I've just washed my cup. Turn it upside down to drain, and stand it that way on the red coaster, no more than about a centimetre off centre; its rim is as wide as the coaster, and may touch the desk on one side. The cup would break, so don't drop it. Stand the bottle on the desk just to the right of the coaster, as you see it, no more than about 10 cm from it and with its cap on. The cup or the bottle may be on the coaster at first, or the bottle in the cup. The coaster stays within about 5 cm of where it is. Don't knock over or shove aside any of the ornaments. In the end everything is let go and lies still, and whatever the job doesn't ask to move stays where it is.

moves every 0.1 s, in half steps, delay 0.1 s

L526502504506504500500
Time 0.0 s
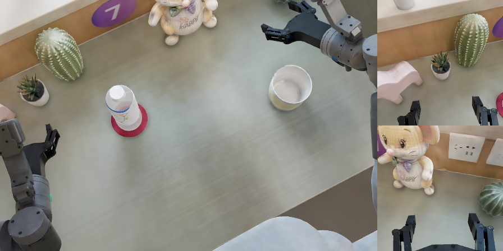C577 R547734367444557560575503567072e600726255 L422735305473558577595502532073e453726183

L550504510510508502500
L572508508513510501500
L577504508514512502500
L576506506514512502500e501488461
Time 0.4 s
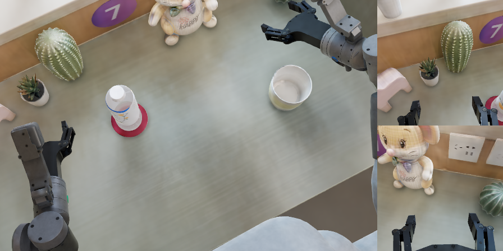C577 R547734367444557560575503567072e600726255 L432735308476550583596501527073e455725178

L574502505514512502500e498486464
L575500503514512502500
L573496502514512502500
L570492499516512502500
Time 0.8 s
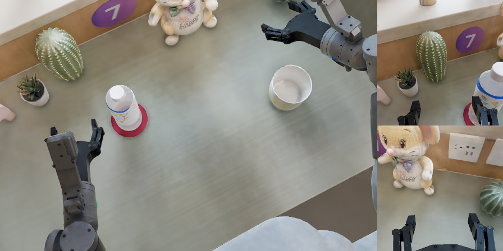C577 R547734367444557560575503567072e600726255 L446734309482539590598500520073e456723172

L564488498515512500500
L555492497511512500500
L544492499510508502500
L531496498506506500500
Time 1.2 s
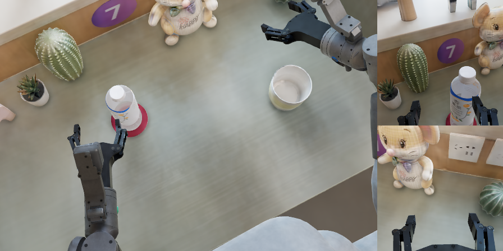C577 R547734367444557560575503567072e600726255 L457731309488529595599500513073e457721168

L523496497504506500500
L519492497506504500500
L520492498506504500500
L519496497
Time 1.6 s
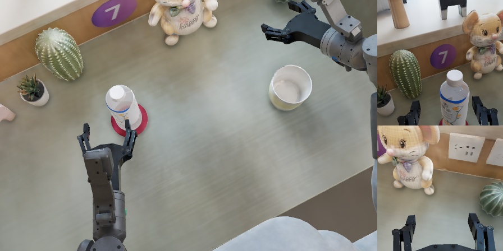C577 R547734367444557560575503567072e600726255 L462730309491525596600499509073e457721166

L516496498504504502500
L516494498
L516496498504504502500
L512496498
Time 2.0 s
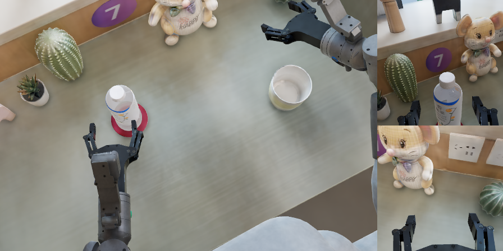C577 R547734367444557560575503567072e600726255 L465729309493522597600500507073e457720166

L505500498
hold
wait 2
L501506513
L502512527
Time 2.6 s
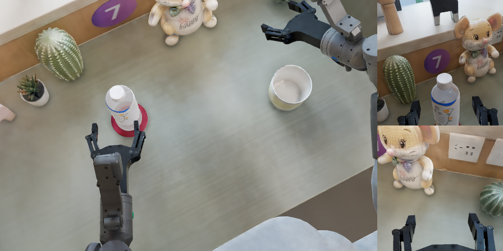C577 R547734367444557560575503567072e600726255 L466729309494521597600500506073e457720166

L499518545
L498522551
L498514536
L498510530
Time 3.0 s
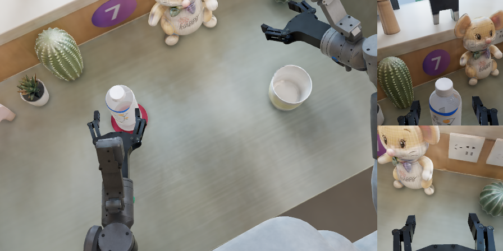C577 R547734367444557560575503567072e600726255 L466732316494522597600500506073e458724173

L500508530
L500508530
L500508526
L499506517
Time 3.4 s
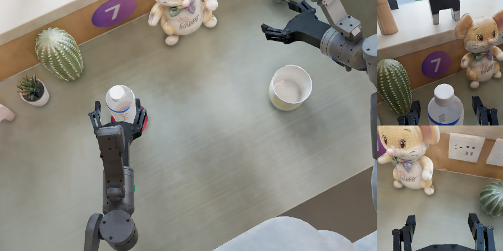C577 R547734367444557560575503567072e600726255 L466734322494521597600500506073e458726178

L498502514
L500502515
L500502515
L500504515
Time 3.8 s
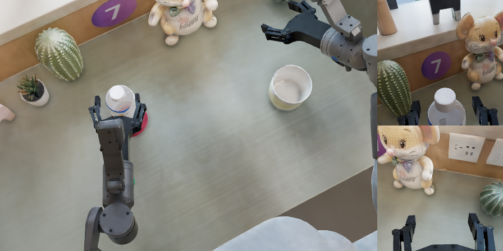C577 R547734367444557560575503567072e600726255 L465735325494521597600500506073e459727181

L499504517
L500502511
L500498504
hold
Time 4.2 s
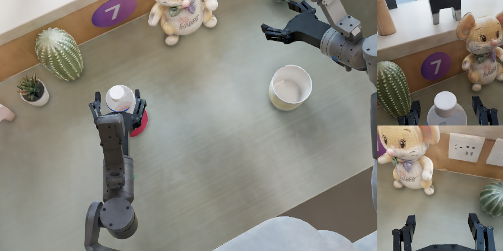C577 R547734367444557560575503567072e600726255 L465736327494522597600500506073e459728183

hold
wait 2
L501498503501500498460
L501500503501500498460
L500500500500500500460
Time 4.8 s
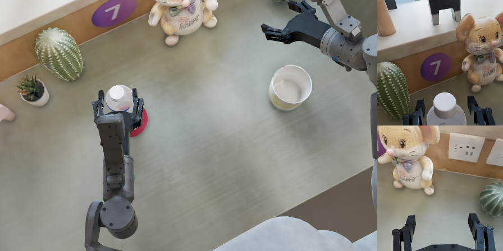C577 R547734367444557560575503567072e600726255 L466736327494521598600500506051e459728183

L500500500500500500460
L500500500500500500470
L500500500500500500471
L500500500500500500471
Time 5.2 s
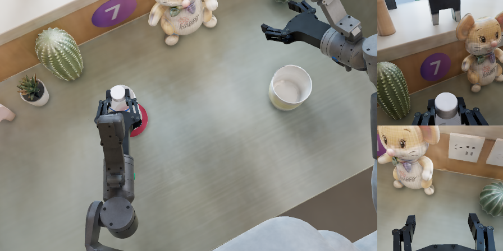C577 R547734367444557560575503567072e600726255 L466736327494521598600500506030e459728184

L503478503
L508456508
L528466527
L546494541
L544510536500502500490
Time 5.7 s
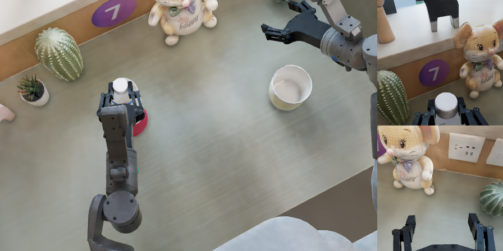C577 R547734367444557560575503567072e600726255 L469731330494521598600500506030e461729188

L544502536
L550494542500502500490
L549492538
L538496533
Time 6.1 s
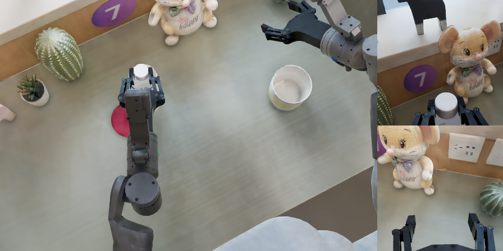C577 R547734367444557560575503567072e600726255 L478731338495521598600500505030e465731196

L535500530
L537502526
L530502521500502500490e497498527
L516500513e486498518
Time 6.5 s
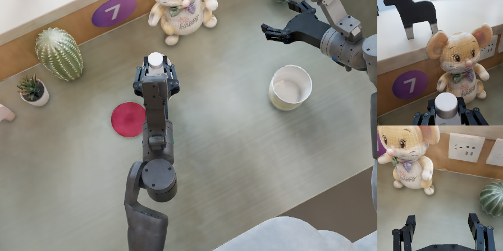C577 R547734367444557560575503567072e600726255 L486731344496522598600499505030e469731203

L504506506
L501516503
L502522501
L502520501
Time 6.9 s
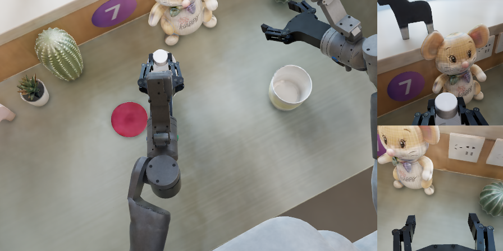C577 R547734367444557560575503567072e600726255 L487732345496521598600499504030e467731205

L502518501e486498503
L504518500e483498504
L502514501
L502510501
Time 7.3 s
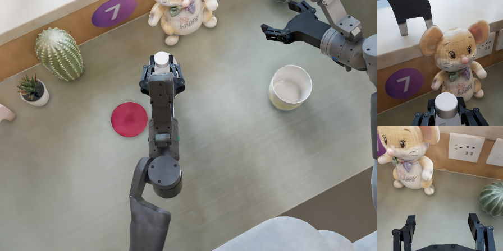C577 R547734367444557560575503567072e600726255 L488736345496521598600499504030e466731205

L498506499
hold
hold
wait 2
R500500500500500500460 L500500500500500500540
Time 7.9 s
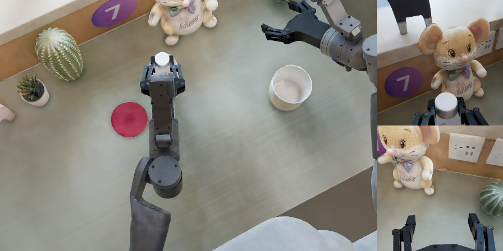C577 R547734367444557560575503567072e600726255 L488736345496521598600500504030e466731205

R500500500500500500460 L500500500500500500540
R500500500500500500472 L500500500500500500537
R500500500500500500491 L500500500500500500517
L500500500500500500505
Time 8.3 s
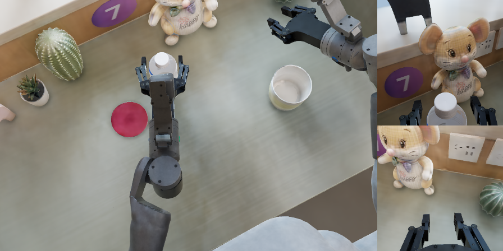C577 R547734367444557560575503567033e599726255 L488736345496521598600500504070e466731205

hold
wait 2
R503512488500504500500 L501480483
R506526474502508501500 L502460464
R517540459502510501500 L502450453
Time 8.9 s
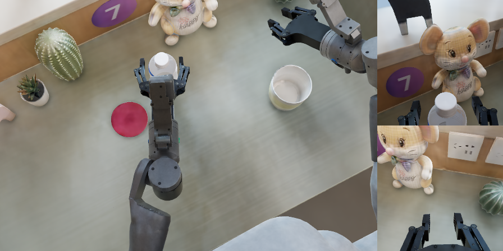C577 R547735366445557562576502565033e598726252 L488734343496522598600500504072e465731204

R527546451502512501500 L502452453
R532546450502514501500 L501454457
R538542451500512500500 L497486455498500495500
R544540451500510500500e512478420 L493516454494500493500
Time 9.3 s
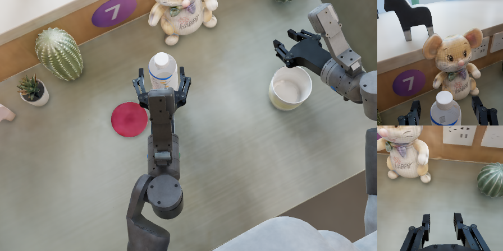C577 R552743357450555567581501559033e595726236 L488726334497522598600499504072e464731197

R549538451503510499500e520470422 L492534451492500494500
R532528466499506497500 L497518471
R528524470498506499500 L495530470496500494500
R534520471502506501500 L492544462495502491500
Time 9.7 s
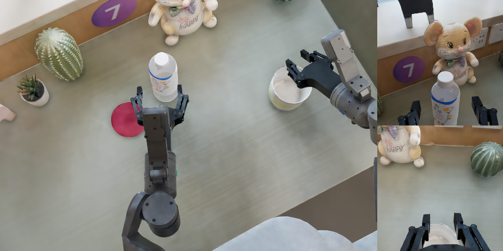C577 R559749350454554570584501554033e597722223 L487730327497525597600496504072e463730189

R544530462500508500500e532466450 L490562452490502492500
R530520476e545472471 L493536471495500496500
R526520474 L496534472495500496500
R525516476501502498500 L494540467494500493500
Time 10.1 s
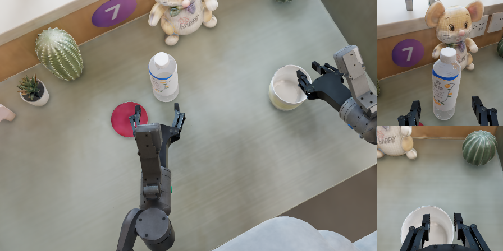C577 R566753344457553573586500551033e601717216 L485739320499529596600491503072e461728181

R532520476 L494546463493500495500
R526518480500504500500e532474481 L495538470495500496500
R516512487e539476490 L498528480
R512514486 L495522485496500498500
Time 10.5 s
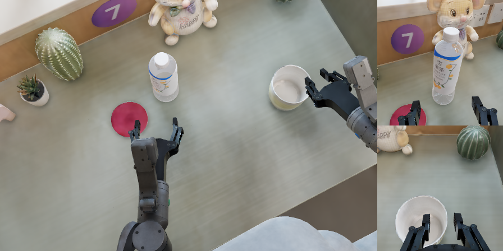C577 R570755341458552574587500549033e604713212 L484746314500532595599488504072e460725175

R511510489 L497520486497502497500
R512508492498502499500 L497518486
R509506493e528482496 L496516488496500498500
R509504493e531480498 L498514490
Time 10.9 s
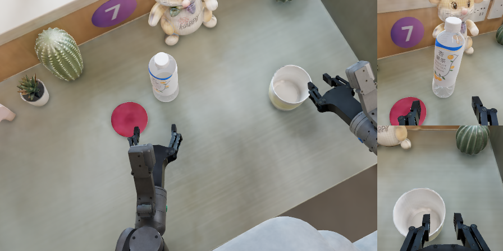C577 R572756339459553574588500548033e607711211 L484750311502533594599486503072e459724172

R506506492 L498512490
R505506493 L498514490498500499500
R507506494 L499514491
R506504496e520486500 L500510494
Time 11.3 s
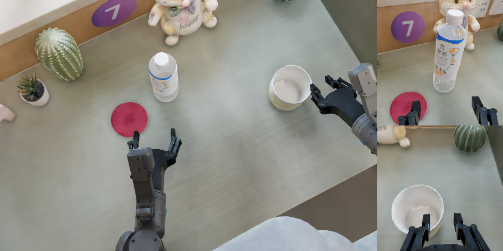C577 R574757338459553574588500548033e610708210 L483752310501535594599486504072e459724171

R503502497e519488501 L500506496
R502504496
hold
hold
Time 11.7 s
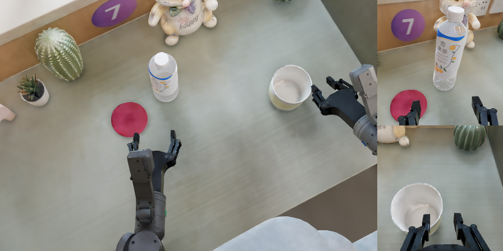C577 R574757338459553574588500548033e612707211 L483753309502535594599485504072e459723171

hold
R494508508
R488516519
R481524531502498501500
R479528535502496501500
R487518527
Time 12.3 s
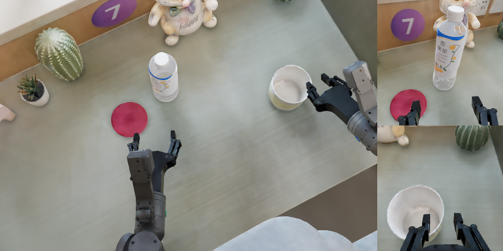C577 R572761341459553574587500549033e612710214 L483753309502535594599485504072e459723170

R489514521
R490516520500498500500
R488516519e504510526
R490512518
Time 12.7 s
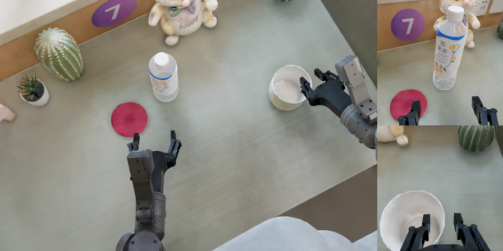C577 R570765346458553573587500550033e612713219 L483753309502535594599485504072e459723170

R494508510
R494508508
R494510508
R494510508
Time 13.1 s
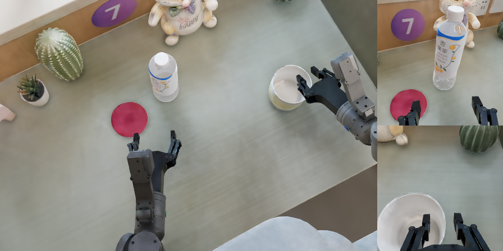C577 R568767347457553573586500550033e612714222 L483753309502535594599485504072e459723170

R496508509502498501500
R496508509
R498506506
hold
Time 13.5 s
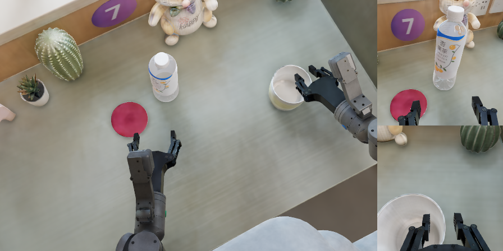C577 R568769349457553573586500551033e612715224 L483753309502535594599485504072e459723170

hold
hold
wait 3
R498500499500500500467
R500500500500500500467
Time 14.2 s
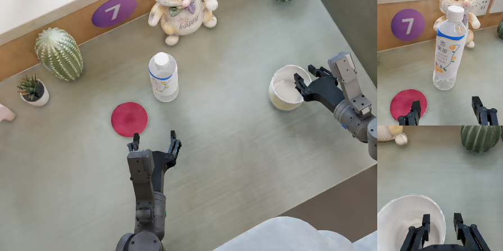C577 R568769349457553573586500551027e612716224 L483753309502535594599485504072e459723170

R500500500500500500480
hold
hold
hold
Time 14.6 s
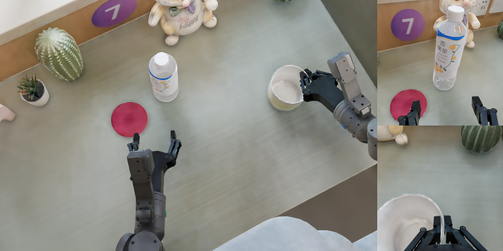C577 R567770349456553573586500551005e612715224 L483753309502535594599485504072e459723170

R485478494505494498496
R468458489512488496496
R447454482519482497496
R439462475519480495496
R445472475515484495496
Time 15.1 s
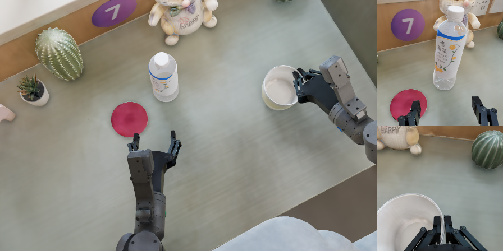C577 R560763347451547574581492558005e613714222 L483753309502535594599485504072e459723170

R443476476517484496496
R435480475519482495496
R439484475517484496496
R439486475517482496496
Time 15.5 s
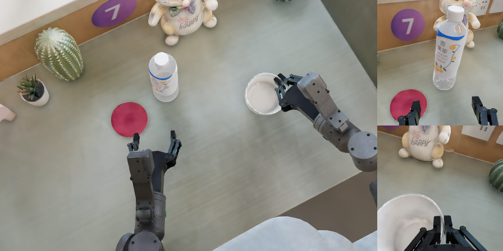C577 R549759342444540573573481566005e614713221 L483753309502535594599485504072e459723170

R435486475519480497496
R440490477516484498496
R442490474519482497496
R437490469522478494496
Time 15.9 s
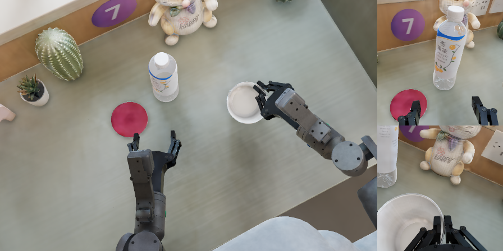C577 R537757337436533570563470572005e615713222 L483753309502535594599485504072e459723170

R455494477515486495496
R460494477516484498496e497504503
R453492467524478495496
R453496461526476494496
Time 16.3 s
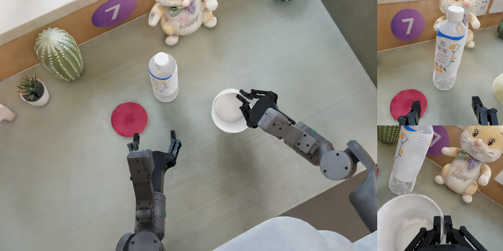C577 R527755331429526565552457574005e615713223 L483753309502535594599485504072e459723170

R460496462526474496496
R468500463525474493496
R472500462526476494496
R477500462526476494496
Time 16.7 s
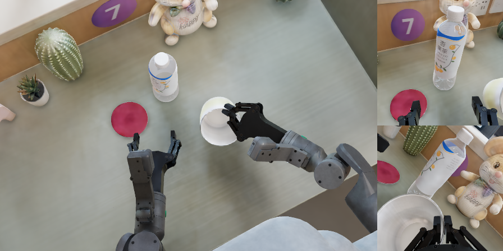C577 R519755323418519555535441572005e617713226 L483753309502535594599485504072e459723170

R481502462525476493496
R487500464525476493496
R489500463526474494496
R491502464526474494496
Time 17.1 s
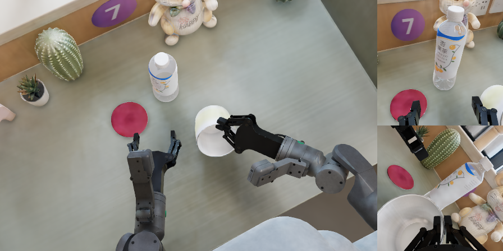C577 R515756315410514542519426564005e620713230 L483753309502535594599485504072e459723170

R495502465526476496496
R498502464526476496496
R499504465525476493496
R500504463525476493496
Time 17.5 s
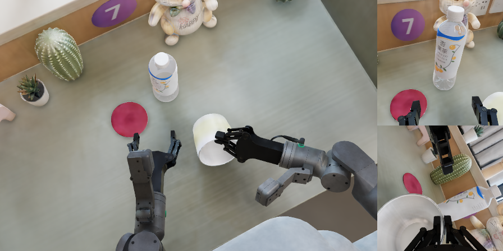C577 R514757307405512528504414551005e623712234 L483753309502535594599485504072e459723170

R502502464526474494496
R502504464526474494496
R501504466526476494496
R500506463524476495496
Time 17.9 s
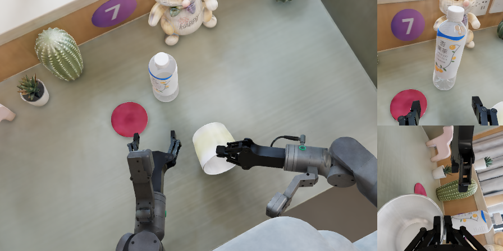C577 R515758299402514512491406533005e626710239 L483753309502535594599485504072e459723170

R500506463524476495496
R500508463526476494496
R501508461526474494496
R499508465523476497496
